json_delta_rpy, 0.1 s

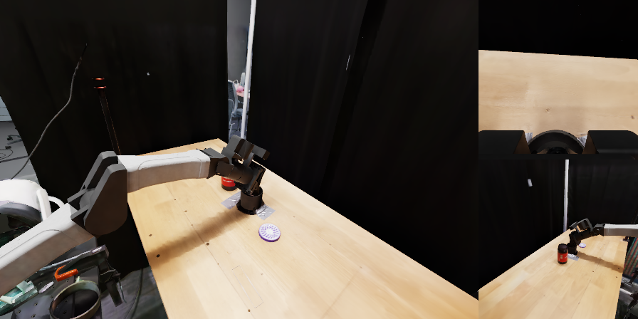R 684 111 53, 80 13 -59, 16 -99 0, 16. Camera 321 -329 480, 49 74 -47, 85 -53 5

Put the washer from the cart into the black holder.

{"arm": {"position": {"x": -0.6, "y": 0.0, "z": -1.3}, "rotation": {"roll": -0.1, "pitch": 0.2, "yaw": -0.1}, "grip": 0.42}}
